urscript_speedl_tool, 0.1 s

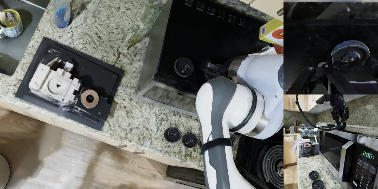R 408 695 250, 9 94 33, -97 0 25, 61. Camera 1006, 24 95 22, 97 -24 0

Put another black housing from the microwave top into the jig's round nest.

speedl(in_tool([-0.007, -0.010, -0.077, 0.00, 0.00, 0.00]), a=5)
rq_move(194)
